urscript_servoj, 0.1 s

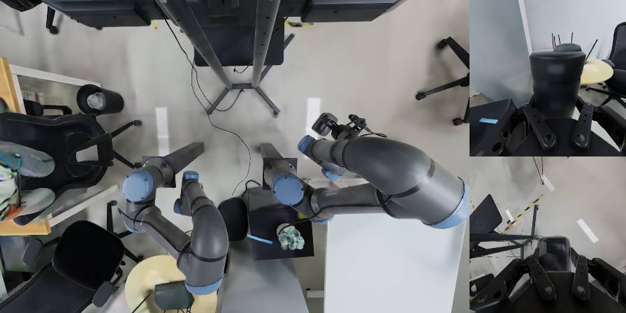R joints -125 -123 -154 23 107 2, 251 -543 766, 37 9 -92, -53 -80 -29, 67. L joints 170 -145 -151 28 19 87, -424 89 822, -93 15 -34, 15 99 1, 81. Camera 278 -151 1840, -19 7 -98, 0 -100 -7
servoj([-2.1759, -2.1461, -2.6935, 0.4032, 1.8619, 0.0427]) # right
rq_move(61) # right
servoj([2.9718, -2.5220, -2.6372, 0.4868, 0.3402, 1.5114]) # left
rq_move(20) # left

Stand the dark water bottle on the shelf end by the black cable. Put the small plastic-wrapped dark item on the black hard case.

servoj([-2.4404, -2.0478, -2.7229, 0.2674, 1.9112, -0.1664]) # right
rq_move(176) # right
servoj([3.2274, -2.4344, -2.6909, 0.0315, 0.3535, 1.9523]) # left
rq_move(137) # left
